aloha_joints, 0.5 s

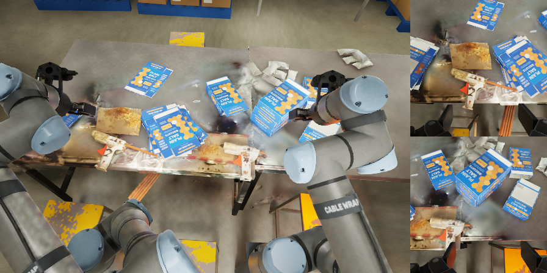R joints -71 -54 -112 -78 78 17, 380 -378 427, 48 -6 -88, -4 -100 5, 88. L joints -45 -53 -111 -86 71 42, 371 361 422, 47 0 -88, -2 -100 -1, 88. Camera -113 -49 1037, 56 0 -83, 3 -100 2
[-0.786, -0.920, -1.936, -1.500, 1.233, 0.740, 1.00, -1.247, -0.944, -1.947, -1.360, 1.357, 0.297, 1.00]

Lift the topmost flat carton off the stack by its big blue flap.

[-0.786, -0.920, -1.936, -1.500, 1.233, 0.740, 1.00, -1.138, -1.046, -2.005, -1.563, 0.992, 0.515, 1.00]
